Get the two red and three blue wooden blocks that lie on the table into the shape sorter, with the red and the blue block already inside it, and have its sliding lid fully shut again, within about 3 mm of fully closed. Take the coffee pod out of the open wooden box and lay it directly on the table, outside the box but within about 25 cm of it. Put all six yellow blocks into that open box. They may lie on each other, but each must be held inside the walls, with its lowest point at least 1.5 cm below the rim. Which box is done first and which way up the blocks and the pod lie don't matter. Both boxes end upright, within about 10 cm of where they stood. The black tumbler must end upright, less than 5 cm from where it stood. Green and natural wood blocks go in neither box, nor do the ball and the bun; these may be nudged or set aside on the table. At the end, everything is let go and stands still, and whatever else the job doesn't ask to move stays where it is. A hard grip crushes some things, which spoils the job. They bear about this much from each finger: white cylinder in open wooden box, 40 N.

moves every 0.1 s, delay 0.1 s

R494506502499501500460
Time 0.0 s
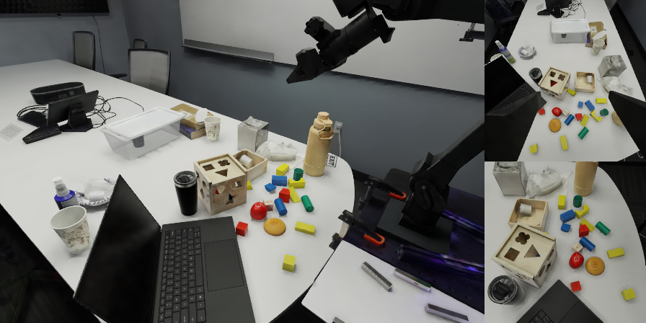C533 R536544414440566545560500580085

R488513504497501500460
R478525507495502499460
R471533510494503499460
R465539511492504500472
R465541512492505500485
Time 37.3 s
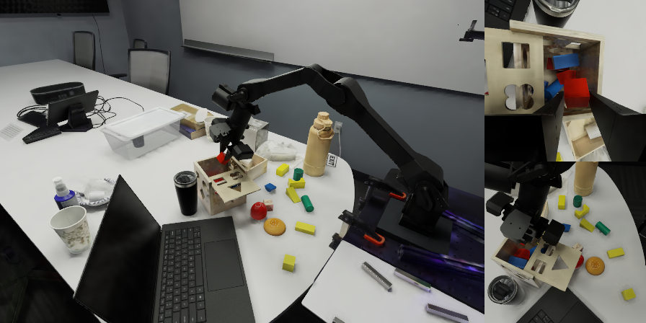C533 R487618436466594509451474583027

R494533506498504500500
R497521502
R497515501
R498508501500500500514
R499502501500500500511
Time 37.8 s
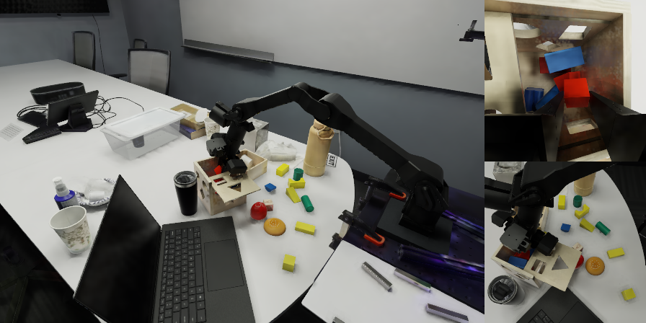C533 R484632438466594508457477587029

R500500501500500500506
hold
hold
hold
hold
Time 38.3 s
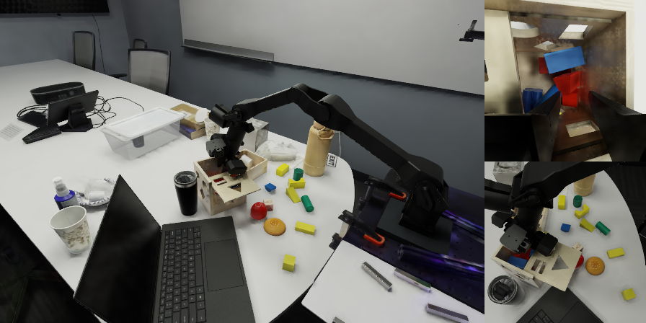C533 R484632438466594508457477587035

hold
hold
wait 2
R502492499
R502484499
R507470499
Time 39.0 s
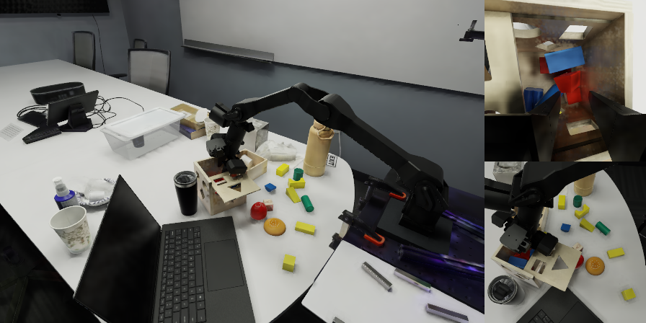C533 R484630438467594508457477587035

R510459499
R526462501500498495522
R540470503499496491522
R549490504499494488510
R551505505499494488500
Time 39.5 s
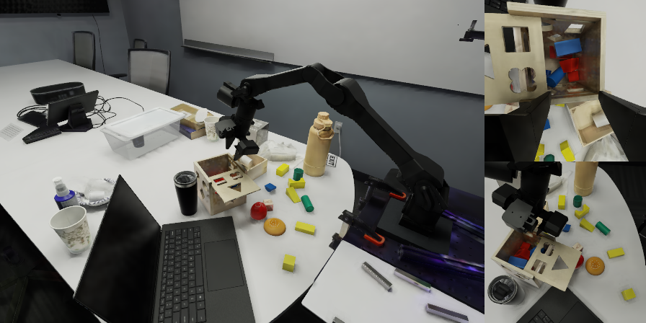C533 R494615438472596506453481586059

R548523505498494488500
R544531505498495489500
R540537505499495491500
R537540504499495492500
R533539504498496493500
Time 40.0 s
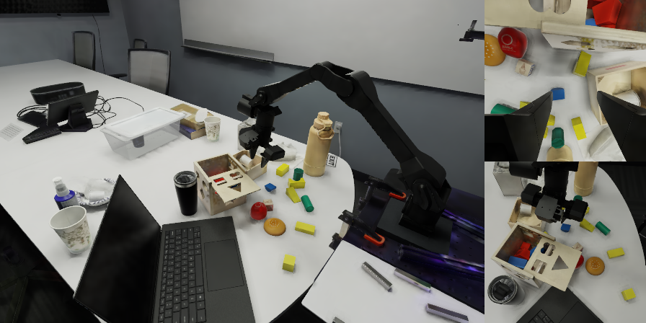C533 R518627441491600502442493581056

R530537503498497493500
R521526502499497495500
R514518501499498496500
R506508501
R502503500
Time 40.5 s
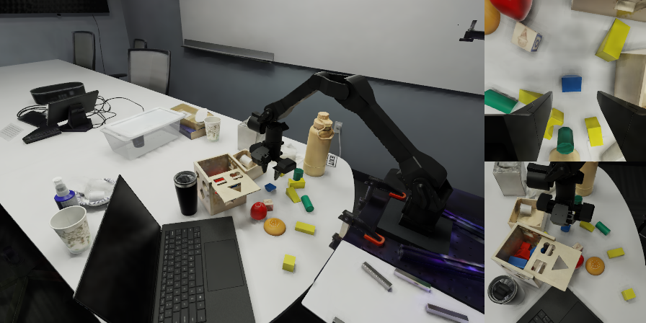C533 R530640442500600499437501578056

hold
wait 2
R500509501
R500519502501500500500
R499528501
R500531500
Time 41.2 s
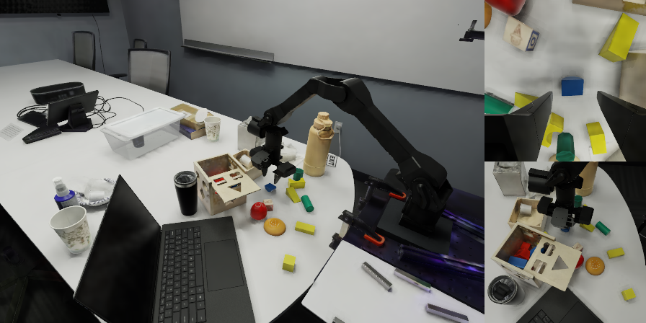C533 R530646443500600499437500578056

R500524500
R500517501
R499507501500500501471
R499502500500500501471
R500500500500500500484
